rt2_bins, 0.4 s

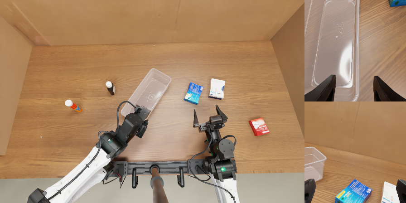R 243 -218 203, 99 15 -2, 15 -97 18, 95. L 224 68 148, 56 -36 -75, -55 -84 0, 43. Camera 52 27 912, 32 -1 -95, -3 -100 0

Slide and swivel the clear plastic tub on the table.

0 128 128 128 128 128 128 0 142 125 103 132 132 134 142
